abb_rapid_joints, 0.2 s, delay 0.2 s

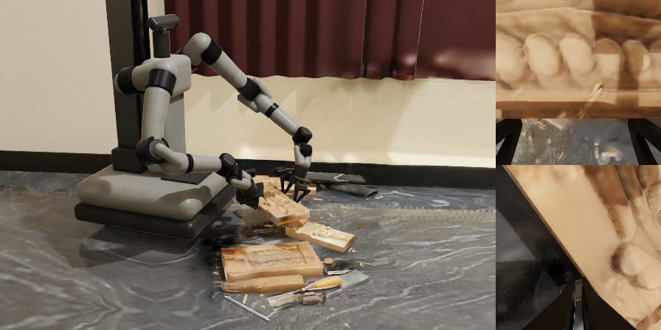R joints -14 38 -60 -110 -29 27 -41, 334 38 90, 11 49 -87, 94 23 24, 5. L joints -40 24 -51 -45 -30 -40 -65, 424 173 87, -26 -27 -93, -73 68 1, 89. Camera 952 -1632 905, -34 88 -34, 93 36 0
T_ROB_R: MoveAbsJ [-13.5,38.0,-60.5,-109.6,-29.1,26.8,-40.7], vmax, fine, tool0;
T_ROB_R: g_MoveTo 5.5;
T_ROB_L: MoveAbsJ [-39.7,24.1,-51.4,-45.4,-29.6,-40.5,-64.7], vmax, fine, tool0;
T_ROB_L: g_MoveTo 89.3;

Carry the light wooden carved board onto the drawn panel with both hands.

T_ROB_R: MoveAbsJ [-15.0,44.4,-54.6,-109.4,-28.3,15.1,-37.6], vmax, fine, tool0;
T_ROB_R: g_MoveTo 9.9;
T_ROB_L: MoveAbsJ [-36.3,19.1,-50.8,-47.4,-16.2,-30.6,-66.3], vmax, fine, tool0;
T_ROB_L: g_MoveTo 89.1;
